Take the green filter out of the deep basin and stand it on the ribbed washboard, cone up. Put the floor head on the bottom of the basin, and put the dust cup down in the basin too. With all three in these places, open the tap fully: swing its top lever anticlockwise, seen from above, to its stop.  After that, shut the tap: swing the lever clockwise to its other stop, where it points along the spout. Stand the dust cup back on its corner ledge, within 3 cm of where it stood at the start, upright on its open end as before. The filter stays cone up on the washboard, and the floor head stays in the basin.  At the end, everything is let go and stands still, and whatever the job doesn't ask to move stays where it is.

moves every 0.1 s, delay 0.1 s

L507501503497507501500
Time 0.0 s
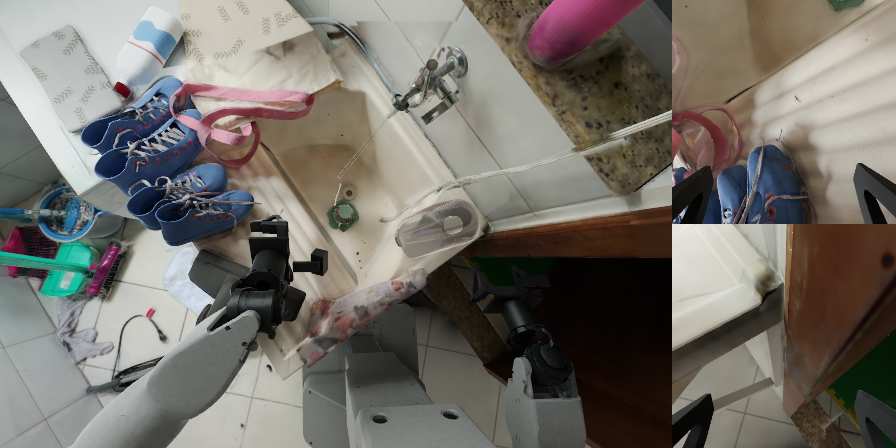C584 R602668240501562578600498500089e598649090 L478652258501583555501555417089e403625152

L515503505493515502500
L517500510492518502500
L516496514494517502500e511508526
L517497513493517502495e513509527
L520500510492517502495
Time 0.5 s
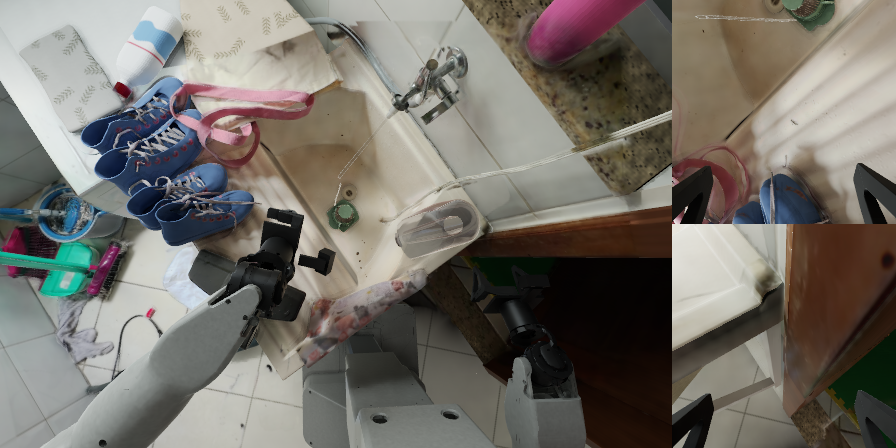C584 R602668240501562578600498500089e598649090 L484654261510590542477544413088e405626161

L520499510492517502500
L518496513494517502500
L518497513494517501500
L519499511493517501500e510495533
L519500510492517502500e509492535
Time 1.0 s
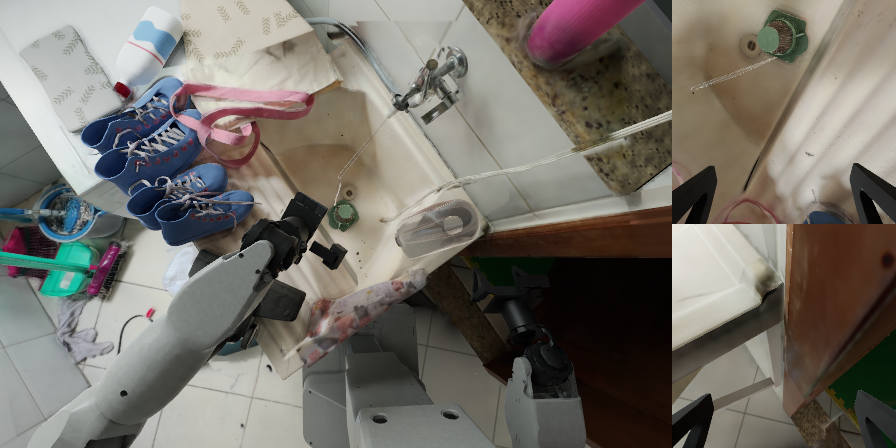C584 R602668240501562578600498500089e598649090 L493656265518595524449530419084e411628175

L517498511492519503500
L516496515493519502494
L520497514493517501494e513489537
L519501509492517502495e510484536
L515501509492519503500e511482537
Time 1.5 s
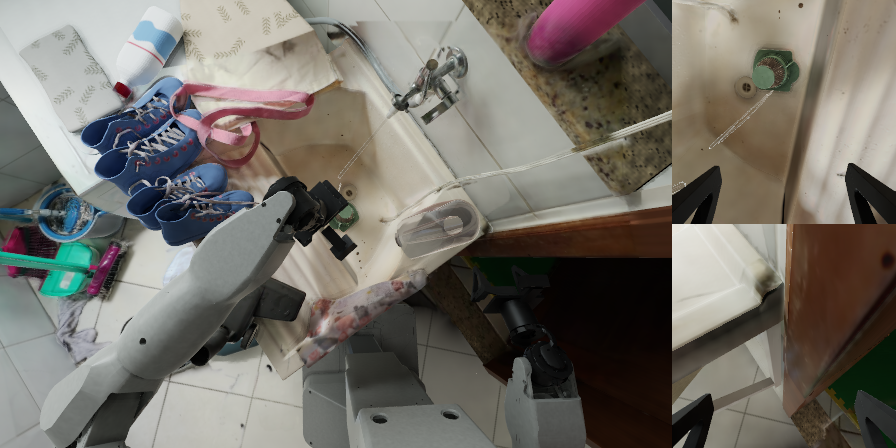C584 R602668240501562578600498500089e598649090 L502658269519598503426516435078e418626191

L513499514493520503500e514484537
L516498514493519502500
L515501511493518502500
L515504509493517501500e517485530
L514509505492517502495e514480531
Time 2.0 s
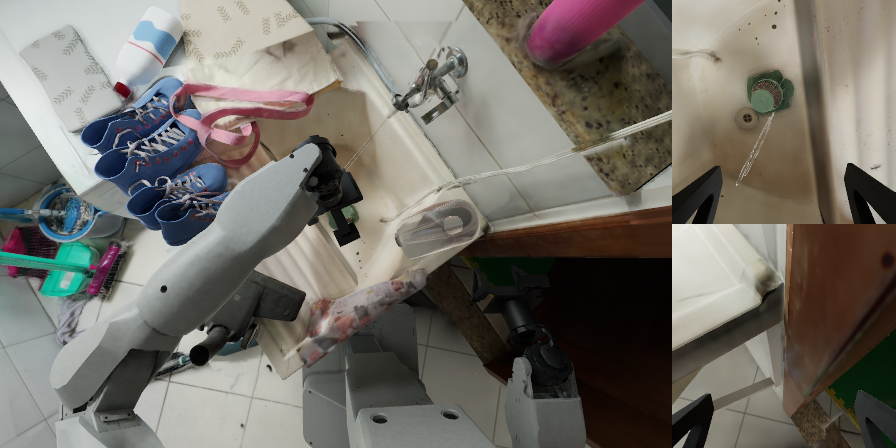C584 R602668240501562578600498500089e598649090 L508660273512598484408505460077e425620207

L512508506491519503495e517480531
L513509516496513502500
L522515518499507500500
L519519509499504499500e515493516
L514530500498502500500e509492512
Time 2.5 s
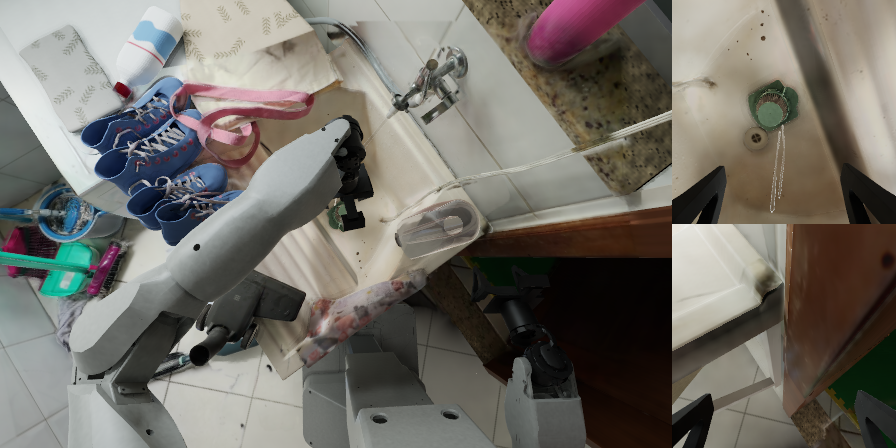C584 R602668240501562578600498500089e598649090 L514668278505596473402499480072e433615218

L506531503
L505528512
L506520505e505493508
L508524498e505492509
L503529500
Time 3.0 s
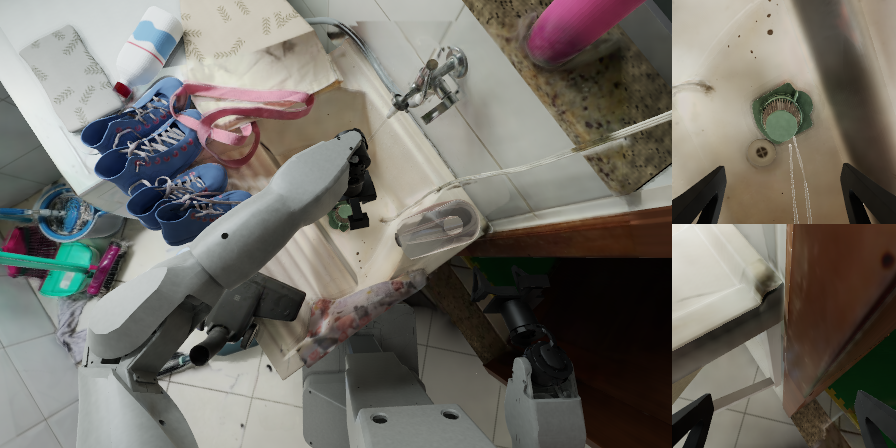C584 R602668240501562578600498500089e598649090 L518684278504596471402498481072e437615221

L503527508
L503523501
L505522496e507502503
L504522495e506500503
L503518500
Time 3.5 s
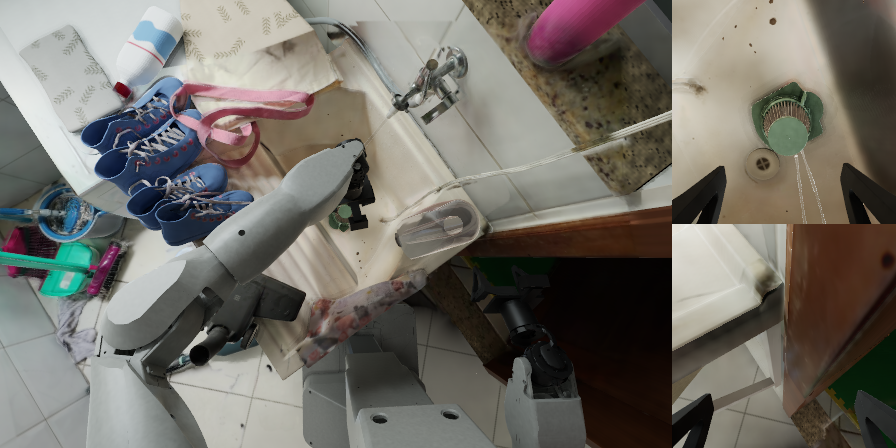C584 R602668240501562578600498500089e598649090 L519696280504596471402498481072e441616223

L503511503
L504509502
L503509499
L503508498
L503509497
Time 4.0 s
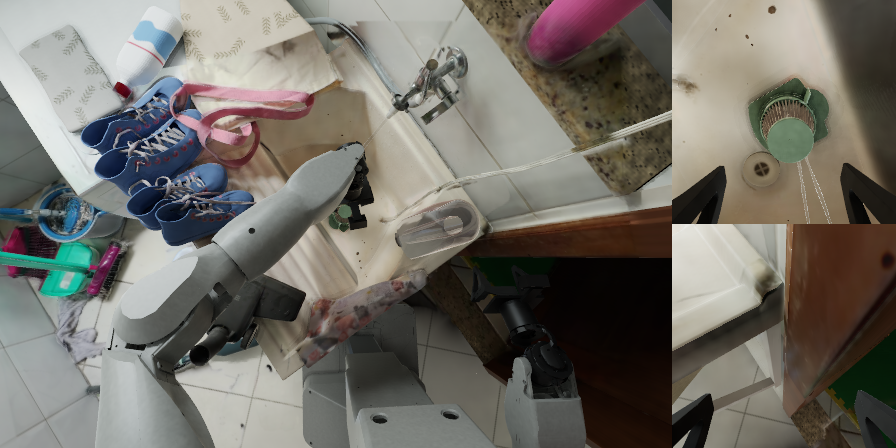C584 R602668240501562578600498500089e598649090 L519701282504596472402498481072e444617224

L503509498
L502509497
L502506497e501498502
L502504496e500497502
L501501498
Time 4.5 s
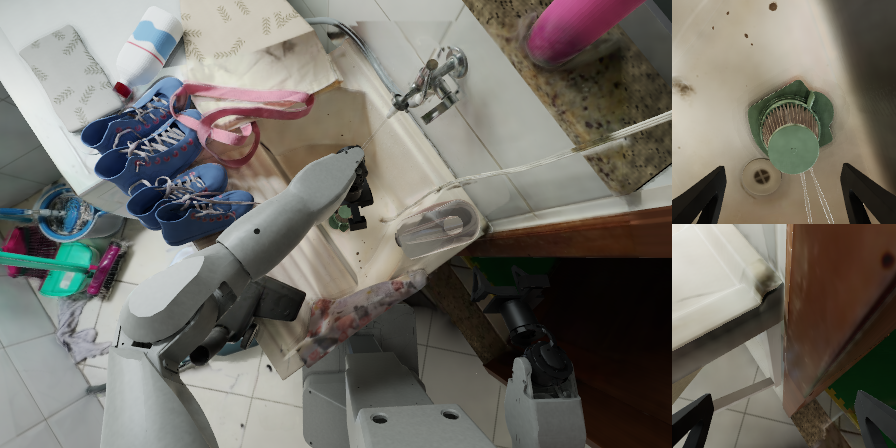C584 R602668240501562578600498500089e598649090 L519705280503596471402498481072e445618224

L503497501
L503497501
L502498500
L502499500
hold
